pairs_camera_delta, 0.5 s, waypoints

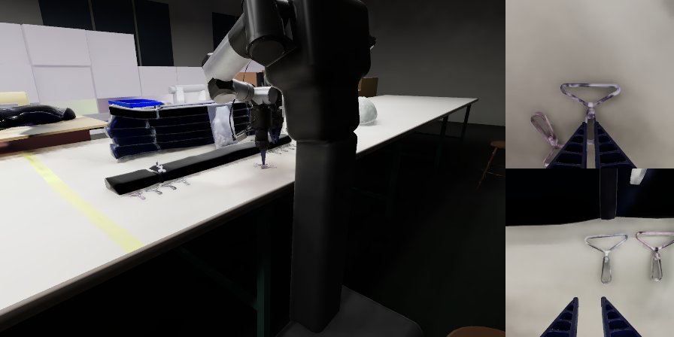R 107 -133 1372, 1 95 31, 68 -24 69, 22. L 44 -25 1223, 1 95 31, -3 -31 95, 9. Camera 372, -1 -95 -31

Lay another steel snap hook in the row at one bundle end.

R: position x=+0 y=+0 z=+0 rotation rx=+0.0 ry=+0.0 rz=+0.1 | L: position x=-4 y=-38 z=-15 rotation rx=+0.0 ry=-0.1 rz=+0.0 grip=-9
